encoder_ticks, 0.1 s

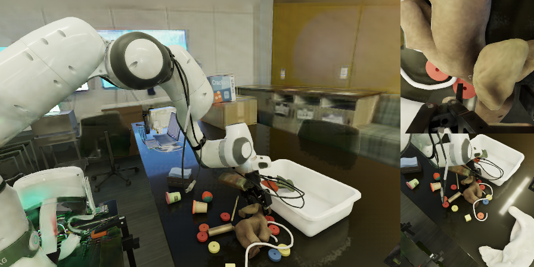R joints 10 57 -2 -92 -29 152 25, 686 74 32, 14 -23 -96, -12 96 -25, 72. Camera 261 -432 555, 36 88 -30, 92 -40 -7
2161,2692,2028,1006,1723,3773,2335,72

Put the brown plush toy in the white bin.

2160,2718,2025,1040,1724,3773,2332,72
